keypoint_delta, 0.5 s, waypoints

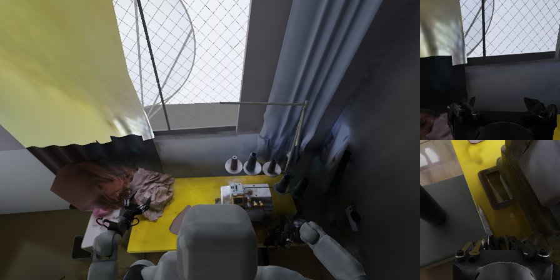R 318 1258 353, -42 89 16, 33 -1 94, 31. L -374 980 504, 23 26 94, 97 0 -24, 89. Camera 1349, -2 74 67, 100 2 0

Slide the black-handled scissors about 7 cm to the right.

R500514499512506481507507492
